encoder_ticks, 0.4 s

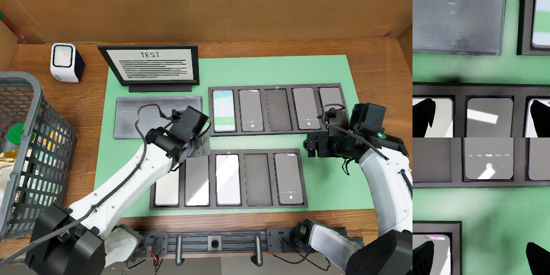R joints -20 78 51 -47 -6 -19, 275 -330 101, 33 -1 -94, -1 -100 1, 89. L joints -33 88 58 -42 -7 -36, 286 80 98, 33 -8 -94, 1 -100 8, 94. Camera 66 32 791, 33 -1 -94, -3 -100 0
1819,2934,2627,1516,1977,1828,89,1668,3048,2709,1570,1969,1639,94

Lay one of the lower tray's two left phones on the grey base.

1742,2791,2516,1471,1948,1746,89,1662,2897,2564,1552,1937,1649,95
